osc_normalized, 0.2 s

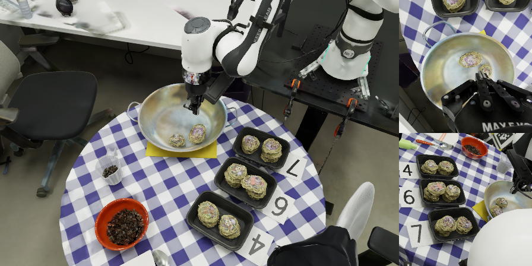R 441 -395 164, 2 -1 -100, 100 -7 2, 0. Camera 1042 -60 958, -53 -28 -80, -47 88 0

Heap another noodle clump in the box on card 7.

[0.001, -0.001, -0.005, 0.004, -0.003, -0.003, 1.00]
